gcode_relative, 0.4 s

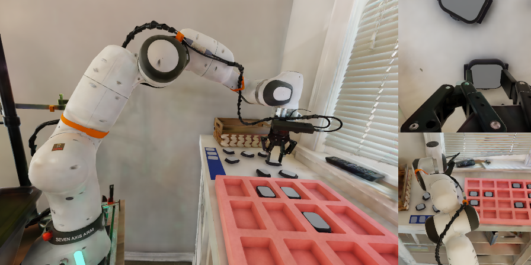R 701 -29 26, -1 -1 -100, -83 56 0, 42. Camera 150 -474 286, 39 89 -26, 92 -38 7

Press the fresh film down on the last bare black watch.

G91 G1 X-0.9 Y-0.7 Z-1.8 A0.0 B-0.1 C0.2 S59.1
